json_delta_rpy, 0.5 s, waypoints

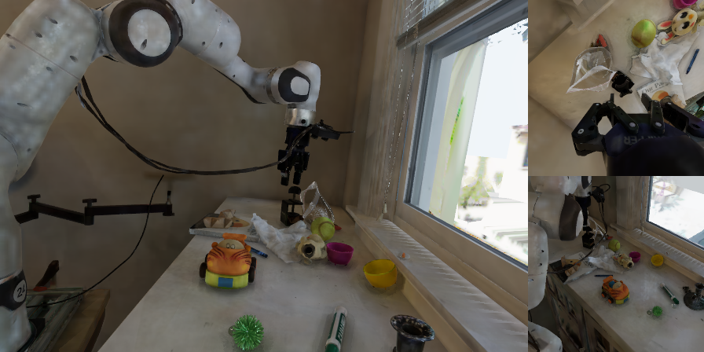R 627 285 127, -5 0 -100, -77 -63 3, 65. Camera 329 -562 266, 24 96 -14, 97 -23 8

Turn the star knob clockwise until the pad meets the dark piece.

{"arm": {"position": {"x": 12.2, "y": -5.6, "z": -9.1}, "rotation": {"roll": -0.5, "pitch": -2.6, "yaw": 26.6}}}
